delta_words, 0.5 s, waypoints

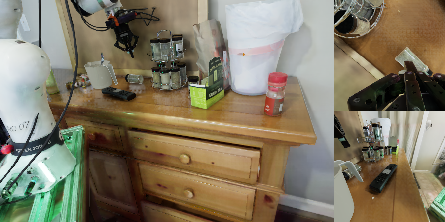R -195 205 1043, 23 97 -11, -95 20 -24, 0. Camera 354, -4 45 89, 100 10 0

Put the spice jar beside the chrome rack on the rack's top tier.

R left 20 down 25 near 1 tipnear 8 ccw 41 tipleft 7 close 1
